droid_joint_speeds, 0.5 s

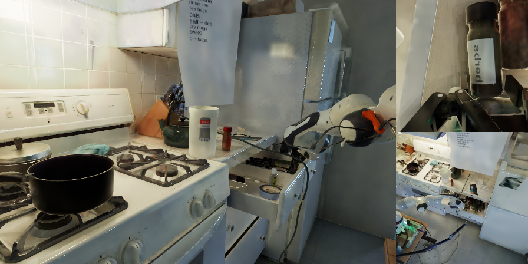R joints -48 80 -13 -44 34 140 97, 534 -674 -149, 34 -15 -93, 18 -96 22, 52. Camera 248 643 317, 54 -82 -20, -83 -56 5

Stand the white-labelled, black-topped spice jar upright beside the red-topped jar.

[0.02, -0.12, -0.01, -0.18, 0.02, 0.02, -0.01, 0.42]
